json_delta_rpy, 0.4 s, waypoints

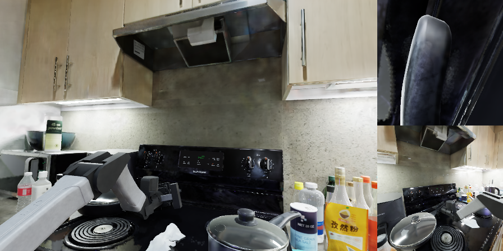R 711 -4 67, 100 -2 -6, -6 -25 -97, 52. Camera -135 -333 317, 97 22 8, 22 -98 3

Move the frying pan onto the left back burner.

{"arm": {"position": {"x": -1.6, "y": 15.4, "z": -6.1}, "rotation": {"roll": -0.7, "pitch": 0.7, "yaw": 1.3}, "grip": 0.64}}
